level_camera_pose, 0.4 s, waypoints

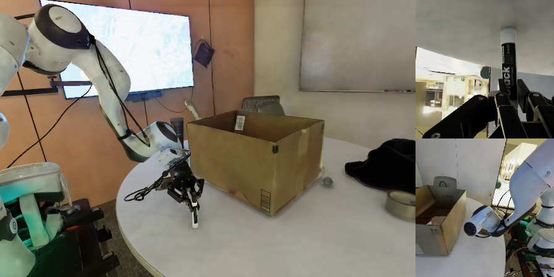R -64 390 543, 36 46 -81, 90 5 43, 17. Camera 462, -2 30 95, 100 6 0
R484597386536546419590505543017

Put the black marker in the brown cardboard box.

R487582392534554423589508545000
